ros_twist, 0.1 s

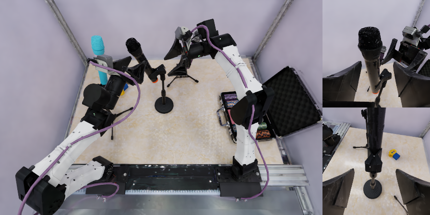R 394 8 329, -16 97 -18, 98 17 3, 85. L 338 132 413, 84 -42 34, -50 -84 21, 71. Camera -109 18 862, 49 3 -87, 0 -100 -4

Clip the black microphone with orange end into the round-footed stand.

right_twist: {linear: {x: 0.018, y: -0.024, z: 0.017}, angular: {x: 0.04, y: -0.05, z: 0.02}}
right_gripper: {position: 0.086}
left_twist: {linear: {x: -0.011, y: 0.007, z: -0.005}, angular: {x: -0.03, y: -0.03, z: 0.00}}
left_gripper: {position: 0.070}
